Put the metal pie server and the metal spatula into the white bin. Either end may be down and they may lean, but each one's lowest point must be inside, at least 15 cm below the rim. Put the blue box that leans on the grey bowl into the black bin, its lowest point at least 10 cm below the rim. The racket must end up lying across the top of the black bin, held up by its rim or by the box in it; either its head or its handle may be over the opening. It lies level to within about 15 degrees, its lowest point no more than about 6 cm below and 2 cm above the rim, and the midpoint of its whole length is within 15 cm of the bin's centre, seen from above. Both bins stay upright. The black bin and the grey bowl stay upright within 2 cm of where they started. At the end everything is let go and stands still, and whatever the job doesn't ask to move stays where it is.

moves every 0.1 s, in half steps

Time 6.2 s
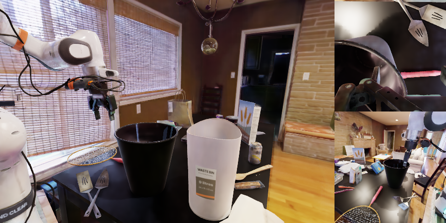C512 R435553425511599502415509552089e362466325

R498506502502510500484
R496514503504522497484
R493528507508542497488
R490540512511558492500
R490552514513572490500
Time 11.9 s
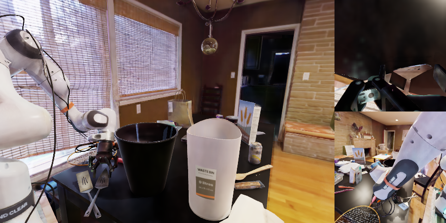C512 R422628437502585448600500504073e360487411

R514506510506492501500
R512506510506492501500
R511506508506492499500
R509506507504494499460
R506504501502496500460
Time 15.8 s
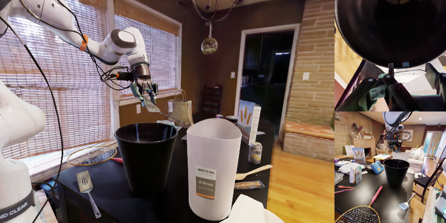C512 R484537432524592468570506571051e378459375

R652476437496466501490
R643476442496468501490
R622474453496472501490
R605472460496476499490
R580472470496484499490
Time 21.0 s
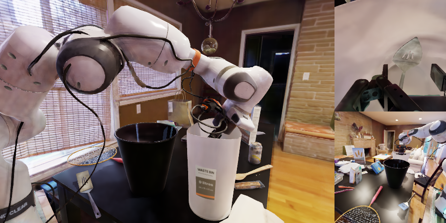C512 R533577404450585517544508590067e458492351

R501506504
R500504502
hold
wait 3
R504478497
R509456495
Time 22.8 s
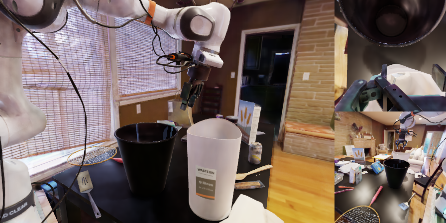C512 R515535415474595514550501587068e422464359

R305504495471518470500
R305516495473518470500
R307530494475518469500
R311536496475516469500
R316544497477516469500
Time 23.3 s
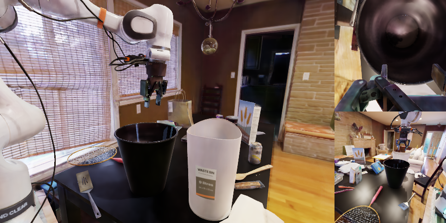C512 R482536420488599505555503583068e380458369

R322550498477514469500
R328558499479516471508
R332564501479516471508
R340576502479516471505
R347584505479516469500
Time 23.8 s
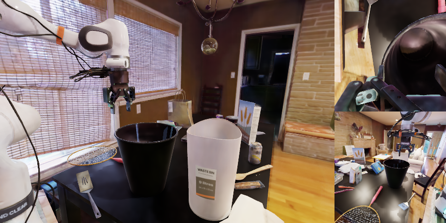C512 R450545425501600496560503580076e346470367

R359596505479516469500
R369602503479518469500
R383614503477520469500
R393622504477522469500
R408632506477522471500
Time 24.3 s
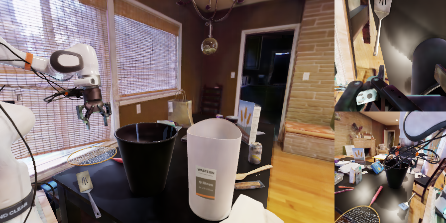C512 R424564429515598484567502574076e326486359

R416640508477522471500
R425646509478520475500
R427648513478520477500
R435642512481520481500
R442632515482518485500
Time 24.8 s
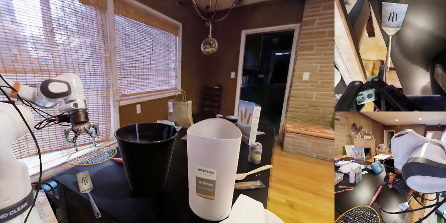C512 R409589431526592472575500567076e320495359

R452612517484516488500
R458598518487514492500
R468574517489510496500
R473558512491508497500
R481538509493506497500
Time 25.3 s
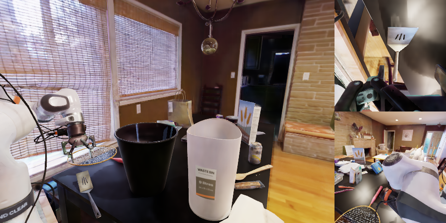C512 R403603434529589465578499562076e318499366

R486526504494504499500
R488520502494504499500
R490518501
R492518499
R492518499
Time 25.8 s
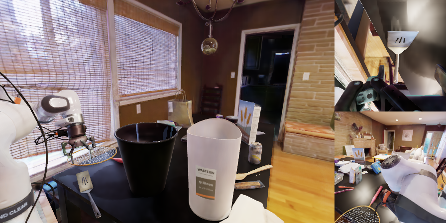C512 R403605434529589464579499561076e318500367

R491514497
R492508499
R494502499
R495498497
R495498495
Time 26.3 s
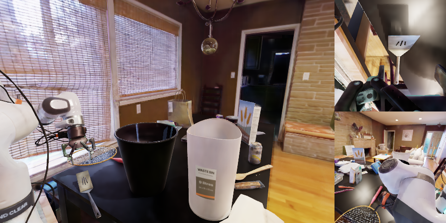C512 R402606435529588463579500561076e318500369

R497498494
R497498494
R497498496
hold
hold
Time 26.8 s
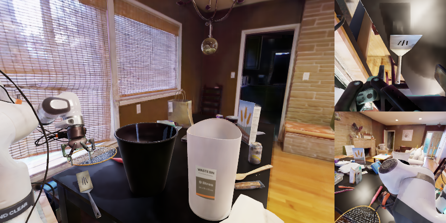C512 R402606434528588462580500561076e318500369

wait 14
R502522500
R502546500
R502570500
R505588503
R507590509
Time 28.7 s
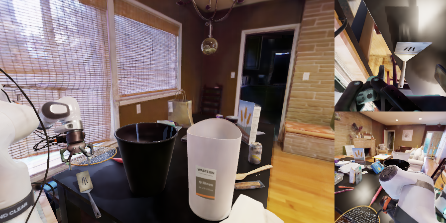C512 R400613432528587460579502561076e318501371

R510584515506500499500
R513570516508500499500
R515558518508500497500
R517542518506500497500
R517532516506500497500
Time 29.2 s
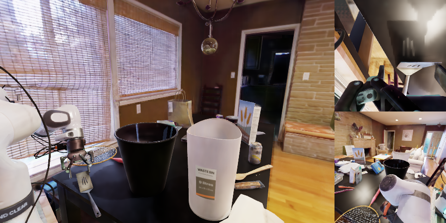C512 R399622432527588460580503561076e318504375

R518526515506500497500
R518524515508500497500
R518522515506498497460
R518522513506498497460
R518518510503498495460
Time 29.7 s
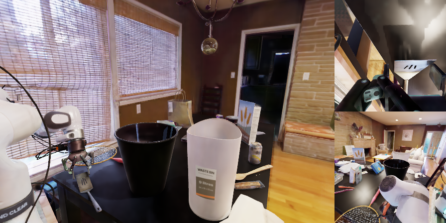C512 R400624433527588462580501560058e318505377

R513512506502498498460
R509506505502496498460
R505502503500496500460
R500498502500498502466
R496498501500500502475
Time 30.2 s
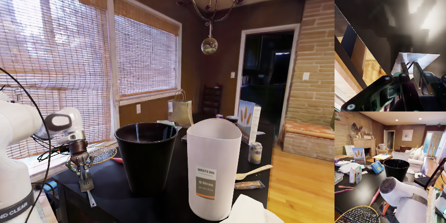C512 R402625434529588463579500561011e317508377

R496498501500500502484
R496498499500500502494
R496498499
R496498499
R496498499
R496498499
R496498499
R496498499
R496498499
R496498499
R498498498
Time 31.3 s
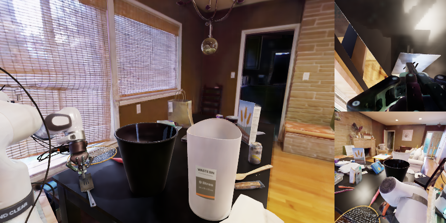C512 R402625434529588463579500561000e317507377

hold
hold
hold
R501498496
hold
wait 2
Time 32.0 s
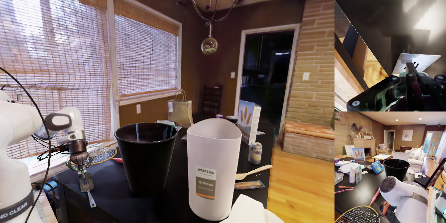C512 R402625434528588463579500561000e317507377

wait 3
R502490498
R503482495
R505474491
R504468489
R504464487
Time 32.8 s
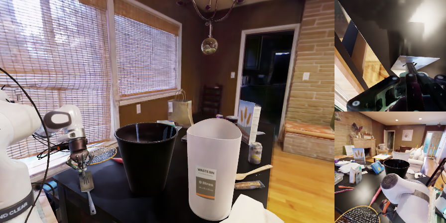C512 R402622434529589465579499561000e317506375

R502462488
R501464492494506501540
R499468496494510501540
R500472500494514501540
R503474504494516499540
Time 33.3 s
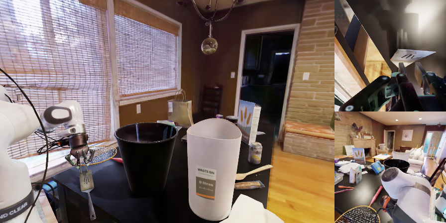C512 R403616433527589464581500559025e318503374

R501478506496518499540
R501480510496518499540
R499486508494514499540
R499490506493512497540
R499494504493510497532
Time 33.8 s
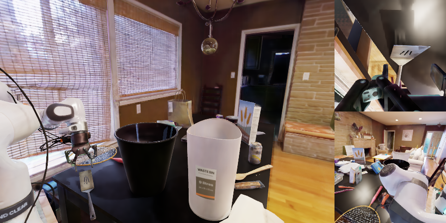C512 R404614434524590463584500555070e318503375

R499494504493508497523
R498494502493506497514
R498494502493506497506
R499496504496506499500
R501498504
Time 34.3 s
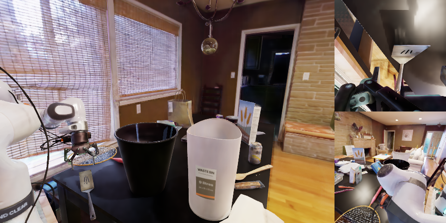C512 R403614434524589460585500552088e319503376

hold
hold
hold
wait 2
R500516498
R502528498
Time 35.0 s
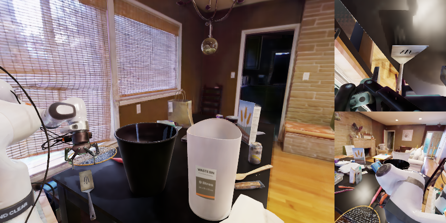C512 R403614434523588459586501551088e319503378

R504540497
R507548503
R507552509
R510552515506502499500
R512550514508502497500
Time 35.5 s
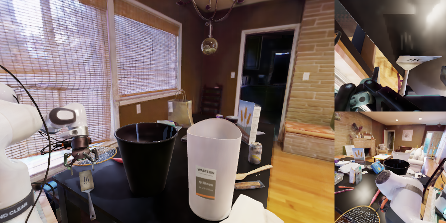C512 R402620432522587457586503551088e319504380

R513546516508500497500
R513534516508500497500
R513524516508498497500
R513516516508498497500
R512514514508498497500
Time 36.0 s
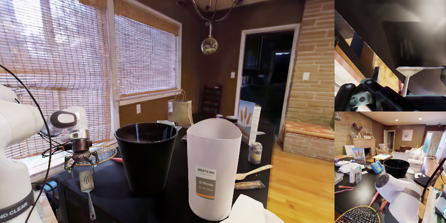C512 R402624433522587456586503550088e319507383

R512514514508498497500
R512514512508498497500
R511512508506498497500
R511508504
R508502501
